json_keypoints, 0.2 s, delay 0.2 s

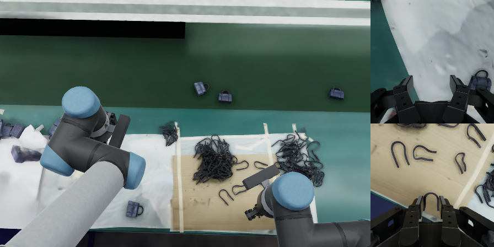R 244 -149 66, 0 0 -100, 47 -88 0, 26. L 428 307 65, 0 0 -100, -97 25 0, 60. Camera 121 65 988, 38 1 -93, 3 -100 0
{"right": {"points": [243.9, -149.4, 186.4, 233.2, -129.0, 66.4, 254.5, -169.4, 66.3]}, "left": {"points": [428.3, 307.5, 185.2, 389.5, 317.4, 65.2, 466.8, 297.6, 65.1]}}

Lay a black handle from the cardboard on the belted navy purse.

{"right": {"points": [244.1, -149.4, 186.5, 239.4, -140.3, 66.6, 248.7, -158.0, 66.5]}, "left": {"points": [330.6, 366.8, 161.8, 294.1, 383.2, 41.9, 366.9, 350.3, 41.8]}}
